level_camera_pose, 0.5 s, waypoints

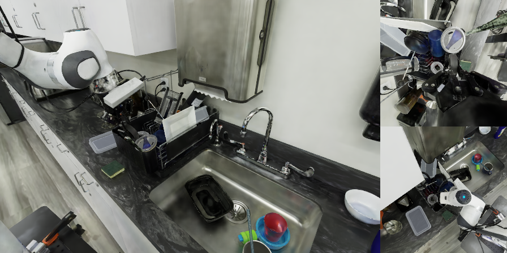R -262 364 633, 14 97 18, -56 23 -80, 23. Camera 742, -1 51 86, 100 3 0
R435591408514597518444523420023

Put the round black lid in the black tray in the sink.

R442573399503599517428514432000
